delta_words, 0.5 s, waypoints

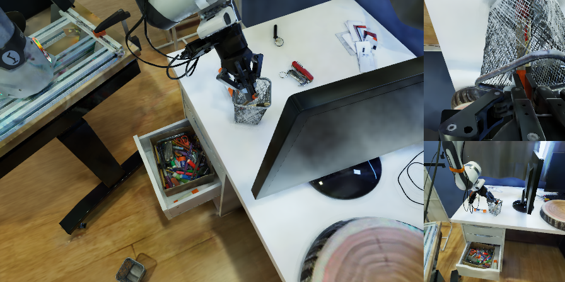R 101 555 422, 41 68 -60, 83 -1 56, 10. Camera 666, 0 89 46, 100 0 0

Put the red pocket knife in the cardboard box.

R right 2 near 2 tipnear 1 open 13
